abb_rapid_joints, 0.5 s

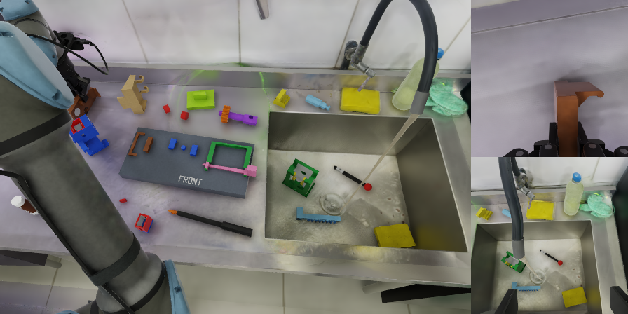R joints -72 -54 -110 -79 83 15, 371 -361 691, 50 0 -87, 1 -100 0, 87. L joints -56 -127 -83 -61 91 41, 648 583 298, -1 0 -100, -12 -99 0, 17. Camera 73 10 1020, 47 8 -88, 9 -100 -4
T_ROB_R: MoveAbsJ [-72.0,-53.6,-110.3,-78.7,82.6,15.4], vmax, fine, tool0;
T_ROB_R: g_MoveTo 87.5;
T_ROB_L: MoveAbsJ [-56.3,-127.3,-82.9,-60.5,91.4,40.7], vmax, fine, tool0;
T_ROB_L: g_MoveTo 17.1;

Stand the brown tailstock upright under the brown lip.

T_ROB_L: MoveAbsJ [-56.2,-125.7,-81.7,-63.4,91.4,40.7], vmax, fine, tool0;
T_ROB_L: g_MoveTo 0.0;
